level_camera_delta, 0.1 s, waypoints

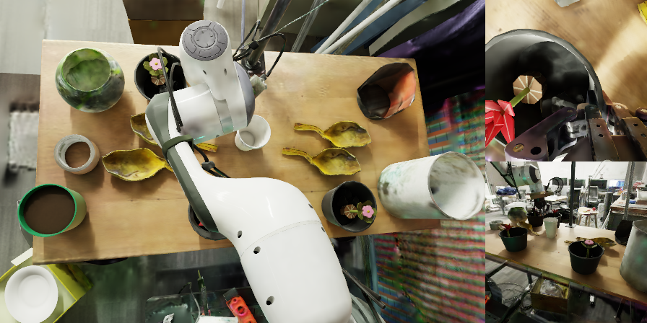R 63 746 289, 10 99 10, -68 15 -72, 4. Camera 842, 20 97 16, 98 -21 0

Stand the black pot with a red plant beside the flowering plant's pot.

R500516504501500499497
